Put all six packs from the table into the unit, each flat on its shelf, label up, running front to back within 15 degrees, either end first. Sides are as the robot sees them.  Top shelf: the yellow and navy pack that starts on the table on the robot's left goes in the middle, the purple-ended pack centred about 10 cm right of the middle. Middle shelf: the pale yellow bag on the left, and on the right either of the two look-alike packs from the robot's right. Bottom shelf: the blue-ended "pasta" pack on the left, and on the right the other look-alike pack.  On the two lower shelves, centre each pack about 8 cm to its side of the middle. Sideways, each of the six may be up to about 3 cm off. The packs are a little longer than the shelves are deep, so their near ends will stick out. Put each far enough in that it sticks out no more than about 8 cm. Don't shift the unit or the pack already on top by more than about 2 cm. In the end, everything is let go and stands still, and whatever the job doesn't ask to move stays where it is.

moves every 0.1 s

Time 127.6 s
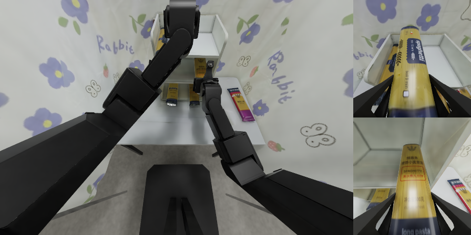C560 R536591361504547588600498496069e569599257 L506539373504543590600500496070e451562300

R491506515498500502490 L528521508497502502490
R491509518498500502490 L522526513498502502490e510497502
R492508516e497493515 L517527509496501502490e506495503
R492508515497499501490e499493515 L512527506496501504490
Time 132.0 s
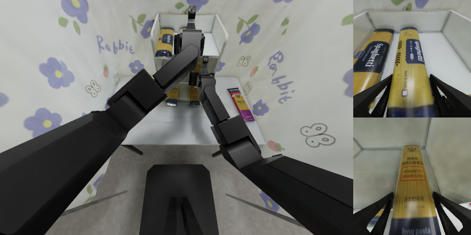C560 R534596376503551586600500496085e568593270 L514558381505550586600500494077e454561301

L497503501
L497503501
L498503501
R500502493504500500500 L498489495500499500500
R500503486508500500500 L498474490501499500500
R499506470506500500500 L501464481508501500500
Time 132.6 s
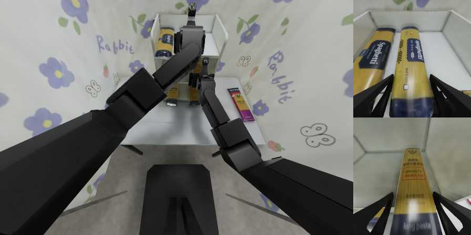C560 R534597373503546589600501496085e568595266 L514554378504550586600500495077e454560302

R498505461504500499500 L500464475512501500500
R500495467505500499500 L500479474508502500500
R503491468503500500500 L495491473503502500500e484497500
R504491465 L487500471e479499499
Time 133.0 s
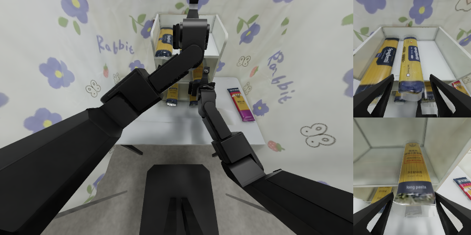C560 R533597360503544590600502496085e569600255 L512545368505543590600500495077e450559302

R503493466 L485499475501500502500
R507499470 L483505476
R512500475501499499500 L482514475499501500500
R517501475 L475523473498500501500
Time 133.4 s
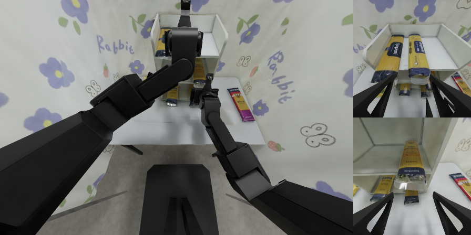C560 R536598350502544590600501497085e573602246 L505547359504543590600500496077e442561300

R513501483 L482516483
R516503485 L485517486498501500500
R523505486500501500500 L481522487
R533509481 L472530485
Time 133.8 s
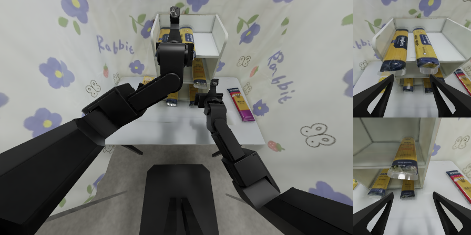C560 R541600344502544590600501498085e578602240 L498554354504543590600500496077e434566295

R525506487 L479525489497499501500
R523505489500501500500 L483521492
R525505490 L483524494
R536509488499502499500 L474534492497501500500e474520472
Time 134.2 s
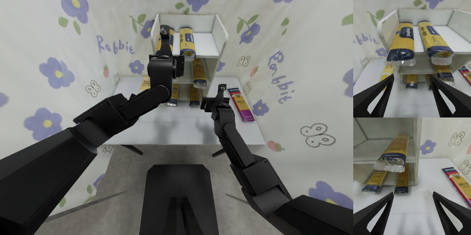C560 R550603340501545589600502497086e585601233 L491563352505544590600500495077e427570289

R527509490499502498500 L478528495496500501500
R524505492 L480520497
R526506492500501500500 L480522499
R536511488 L471531497498499500500
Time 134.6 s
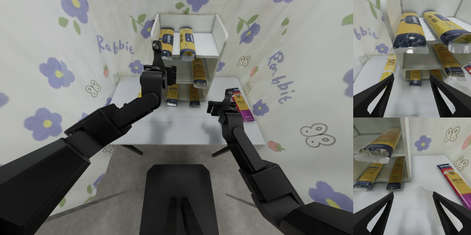C560 R559607337502546589600502497086e591599228 L484572351506546589600500494077e420575281

R527507492 L476527497497499501500
R525508492 L479521498
R526509493499501500500 L478524500499500500500
R538514490498503498500 L470534497496499501500
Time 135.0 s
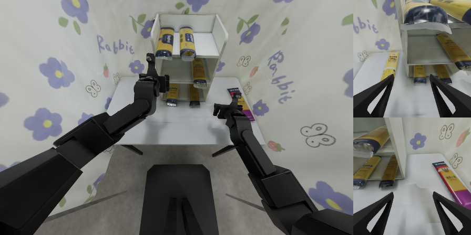C560 R567610334502546589600502496086e597597223 L477581350507547588600500492077e413578273

R528510493499502498500 L475525499497498501500
R527514492498502498500 L477523501
R529516492 L477528501498500500500
R540519490497503498500 L469538499496499502500
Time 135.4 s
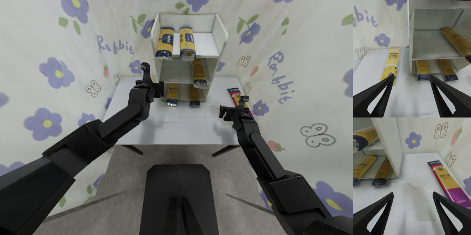C560 R576613332503546589600502496086e602594218 L470589350509548587600499490077e408580266

R531516492497503498500 L471528501497497503500
R529515492498502498500 L475525501498498501500
R529515492498501500500 L477527501498500500500
R540520489496503498500e511491485 L467538499496498502500
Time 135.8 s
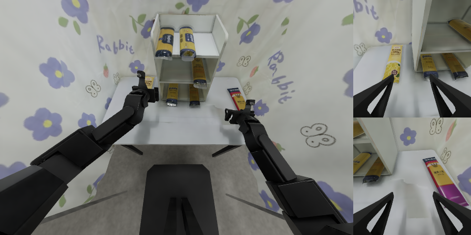C560 R585617330503547588600502495086e607591215 L463598351510549587599499490077e404580260

R532515492497503497500e506495489 L471529500497498502500
R529515492498503499500 L474527500497498501500
R530515491 L475528501
R541519489497503498500 L467537500497498502500
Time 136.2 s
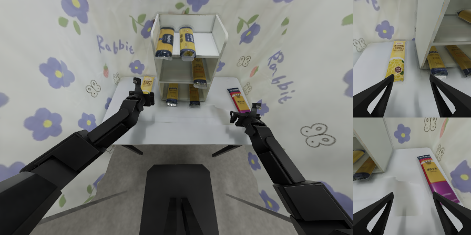C560 R594620328504547588600502494086e609589211 L456607351510550586599499489077e400580255

R533515491497503498500 L471530499497498502500
R529514492497503498500 L472527499497498502500
R530515491 L473528500
R538518489498502499500 L468535499497499502500
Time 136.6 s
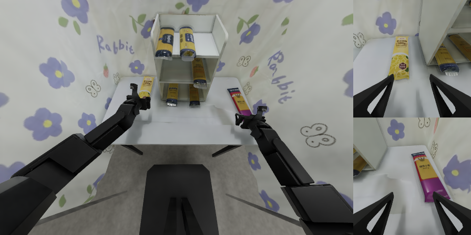C560 R603624326504548588600502494086e613586210 L449616352511550586599499487077e398579252

R533516490497503498500 L471530498496498502500
R528514491497503498500 L474524499497497502500
R521510493 L480519500
R524511492498502499500 L480521498
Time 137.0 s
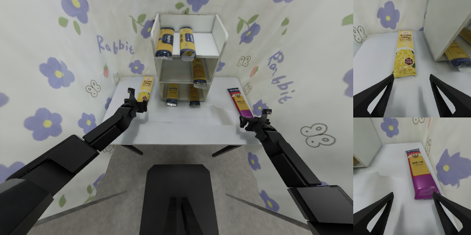C560 R610628325506549587600502493086e615584209 L443624352510552585599500488077e397579250

R522510492498502499500 L481520497497499501500
R519509493498502499500 L483516497
R516508494498502499500 L483512498
R515506495 L485511498
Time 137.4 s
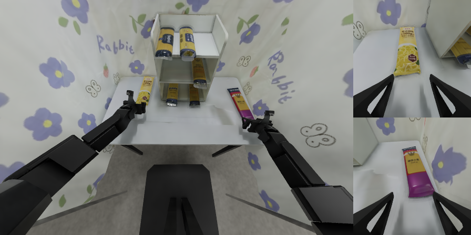C560 R614630323506550586600502492086e616582208 L440628352511553584599500487077e396579250

R514505495 L487512498
R515505495 L486512497
R516506494 L487512497
R513506494 L489509497
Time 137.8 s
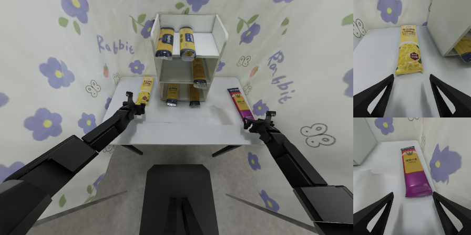C560 R616630323506550587600502492086e617582208 L438630352511553584599500487077e396579250

R510505495 L490507498
R508504496 L492505498
R507503496 L492504498
R507503496 L493504498
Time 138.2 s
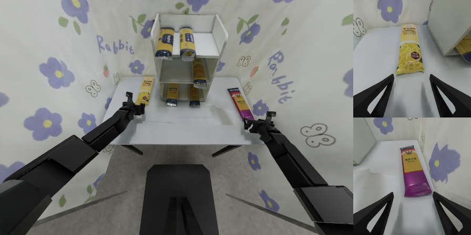C560 R617631323507550586600502491086e617582208 L437631352510553584599500488077e396579250

R508503496 L493504498
R506503497 L494504498
R504502498 L496503498
L498501499
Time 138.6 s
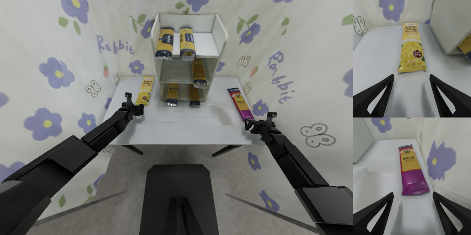C560 R618631322508551586600501491086e618581208 L436632351509554584599500489077e396579249

hold
hold
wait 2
R502506512500500500515 L502504508500499500522
R503513524500500500515 L503508516500498500522
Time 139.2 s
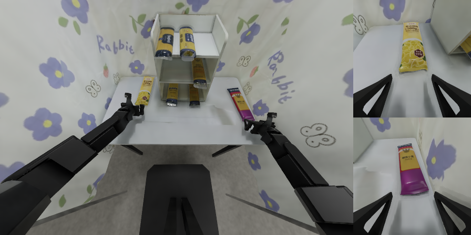C560 R620633323508551586600501490095e618582210 L434633352508555583599501490091e396579250

R504516535500500500509 L505510522499497500514
R500517536 L512505527501498499500
R500520531 L512505527501498500500
R497522528 L509509524500498500500
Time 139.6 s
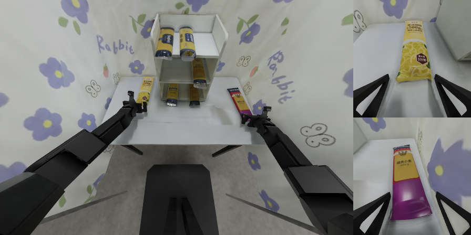C560 R622638336508550586600500490099e617584222 L435637360505555583600500494098e402581256

R490514518499495500500 L509509524
R485507508499491500500 L507507525
R484503500499489499500 L506507526
R487502500499489498500 L507507526
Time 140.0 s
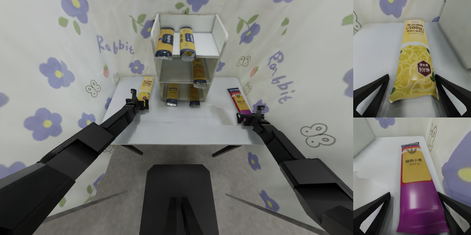C560 R617641339498551586600502502099e617584228 L436641368504555584600500495098e408581263

R497499508500493498500 L507504524
R501501515500497499500 L506501521
R501499516 L505498515
R499498515 L506497511
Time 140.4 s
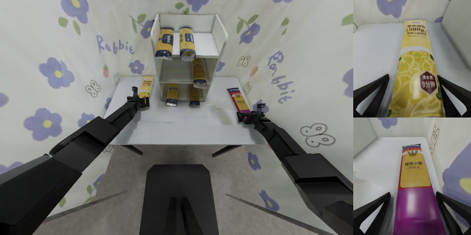C560 R618640342495550586600501505099e618582232 L436642373504555583600500496098e411580269

R495501512 L509497510
R495501514 L510497511
R495499514 L510497510
R494500512 L509497508
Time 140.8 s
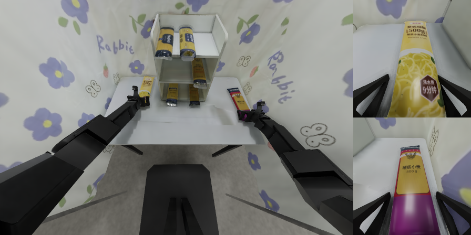C560 R620640345496551586600500505099e618582235 L436642375504555583600500496099e412580270

R493502511 L509497508
R491502512 L509497509
R490501512 L510497509
R490501508 L509497507
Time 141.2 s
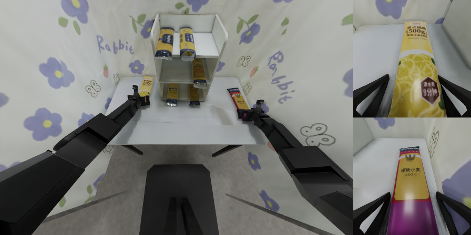C560 R620640348496551586600500505099e617581238 L436642377504555583600500496099e413579272

R491501505 L509497505
R491502504 L509497504
R491502504 L509497504
R491501504 L509497504
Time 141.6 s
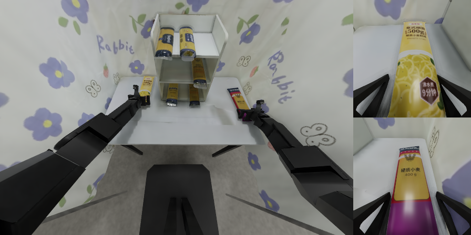C560 R620640348496551586600500505099e617581238 L437642377504555583600500495099e414579272

R490500504 L507498503
R492500504 L502498502
R494500503 L499499501
R495500502 L498499500
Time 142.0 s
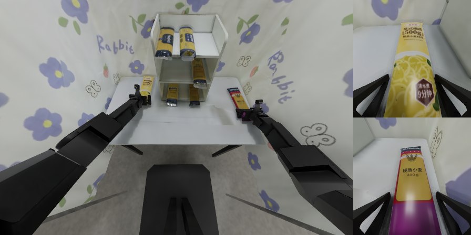C560 R618640349495551586600500505099e617582238 L439642378505555584600500494099e415579273

R496500501 L498499501
R498501500
R498500500
R498501500
hold
R498501500
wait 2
R499500500500500500460 L500500500500500500460
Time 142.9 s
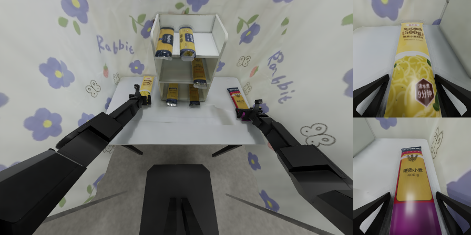C560 R618640350495550586600500506093e617582239 L439641378505555584600500494092e415579273

R499500500500500500460 L500500500500500500460
R499501499500500500460 L500501499500499500460
R501500499500500500460 L500502498500499500460
R502500499500500500460 L500502498500500500460
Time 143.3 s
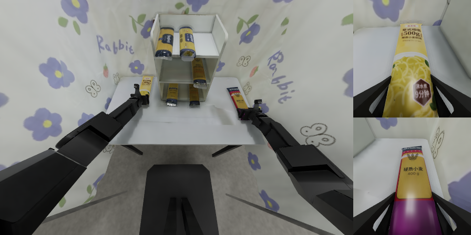C560 R618640350495550586600500506074e616582239 L438641378504554584600500495074e414579273

R502500499500500500460 L501502498500500500460
R502500499
R502499500
R502488500 L501489499
R502477500 L500479499
R502461494504500500490 L502461495504502499490
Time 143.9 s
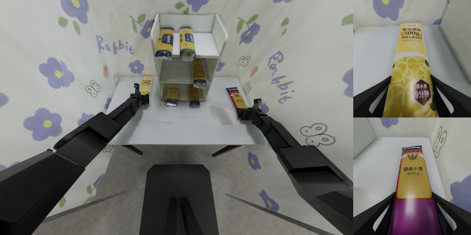C560 R615639348494553585600501506074e617582237 L438639376503557582600501496074e413579272

R505447490508500500490 L500447492508501499490
R509452496508500499490 L501455497508501499490
R509461508508500498490 L507466507507502498490
R504472513506500499490 L508479509505502498490
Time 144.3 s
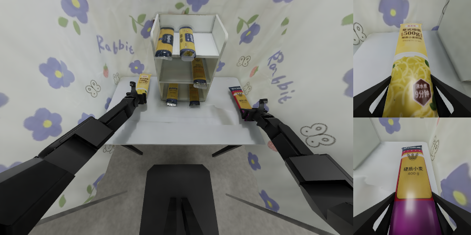C560 R616632343494552586600501506074e619581230 L436631373503554584600502496074e407578266

R504478511505500500490 L506484508504501498490
R504478510505500500490 L505484508504501498490
R504478511505500500490 L505484508504501499490
R505480509505500499490 L504485508503500499490
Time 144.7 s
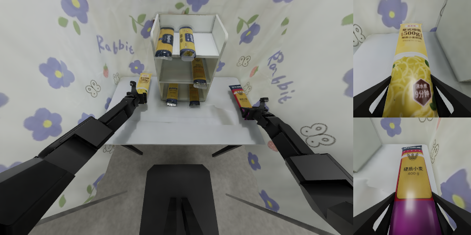C560 R616629345494549587600501507074e620581230 L437630373504553585600501495074e407578266

R506486506503500499490 L503488507
R503495501 L501491506
L502496502
hold
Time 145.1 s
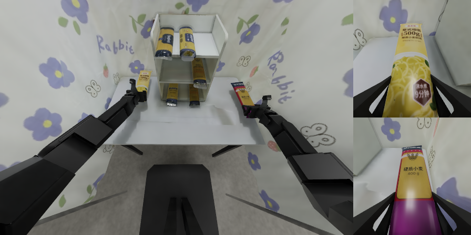C560 R617627346494548588600500506074e620580230 L438627375504552586600500495074e407578267

hold
hold
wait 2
R493488501 L504497486
R486474502500501500490 L508492473500499500490
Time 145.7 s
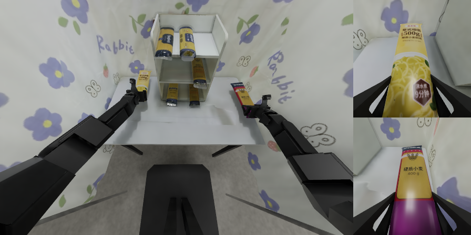C560 R616625346495550587600500505074e620580230 L439625373502551586600501497074e406579265

R484470504 L511493470
R481467505504500501490 L508493468500500499490
R482469503 L504493466
R479465503 L506488463501499500490
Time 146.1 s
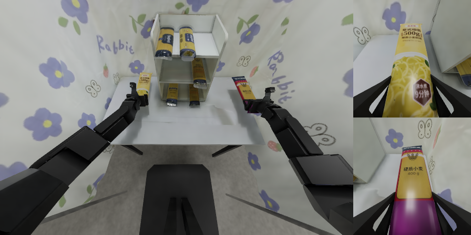C560 R611613348497549587600500504074e620580229 L443622361501552586600500499074e403581257

R482473503 L506492472
R483473504503500500490 L508492472
R484471504 L506492468500499501490
R479462506503501500490 L507491461
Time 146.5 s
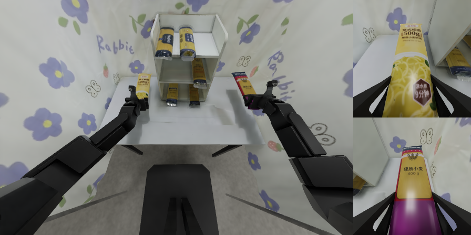C560 R606604348498549587600500502074e620580229 L445618350499550586600500501074e401583250

R481467507504500500490 L508496470
R482467507505500500490 L511496470499501500490
R483469505 L508495467
R480463506 L512494460499500500490
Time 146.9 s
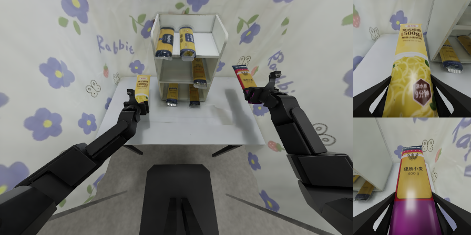C560 R601593349499548588600501501074e619581232 L448614340497550587600500503074e400584245

R482468507504500499490 L511498468
R481469506504500499490e491506513 L512497469
R479472504 L510494467
R477465506503500501490 L513493461499501500490
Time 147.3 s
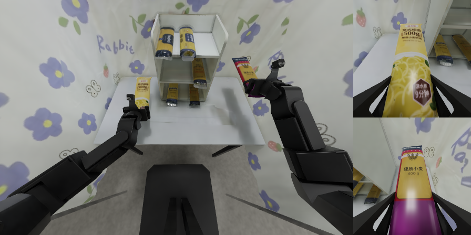C560 R595582351500547588600501500074e617582237 L451610329496549587600500504074e399585240

R483468506505500499490 L512498469
R482470505504500499490 L514498469
R480474504 L513495467
R476465506503500500490 L518493462498501500490
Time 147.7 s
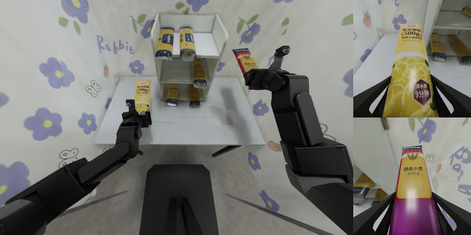C560 R589571352501546589600500498074e615582244 L455605319495549587600501506074e399586236

R481468506504500500490 L516499470497502500490
R482471505503500500490 L519499474497503499490e507508489
R481473504 L522495475498503500490e511510490
R476466506503500500490 L529493471498504498490
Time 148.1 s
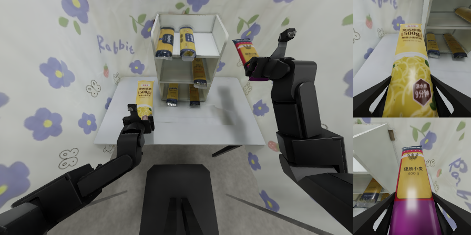C560 R584560353503545589600500497074e612581252 L461601311496549587600502504074e402588234

R480469506504500500490 L523499477498504498490
R480473505 L525498485498505498490
R479475505 L529496490498506500490
R474467507503500500490 L539491493499508499490
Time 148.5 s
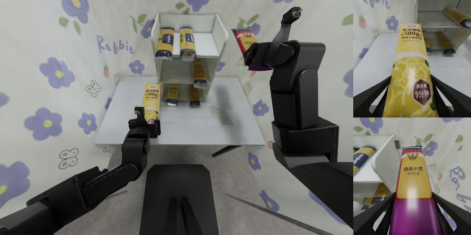C560 R577550355503544590600500496074e609578262 L471598306501550586600502498074e407592235

R479471506504500500490 L531492496500506499490
R477476506 L525491505500504499490
R475479507 L524493510499504500490
R468472510 L530490516501505500490
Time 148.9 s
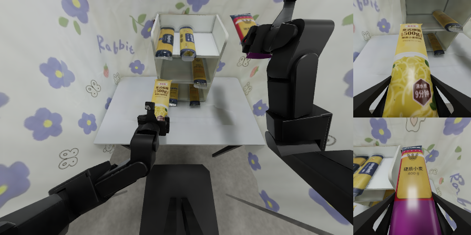C560 R569539356504542591600500496074e604575272 L481593308507550586600500492074e415595240

R476480509e490484527 L522496511500504500490
R475489511e490485524 L516501517
R472496513497501498490 L515504524498500502490
R466492516 L518500533e524503524
